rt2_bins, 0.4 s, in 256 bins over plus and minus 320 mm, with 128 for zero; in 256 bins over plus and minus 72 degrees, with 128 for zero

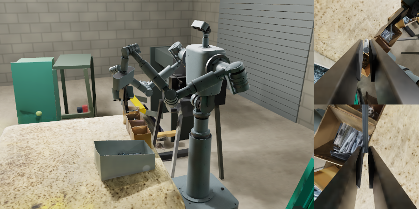R 501 -164 147, -4 39 -92, 95 30 9, 8. L 567 35 330, 1 -35 -94, -80 -57 21, 9. Camera 938 1679 887, -32 -88 -34, -94 34 0

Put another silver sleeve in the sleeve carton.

0 108 75 133 68 117 131 255 128 128 128 128 128 128 238
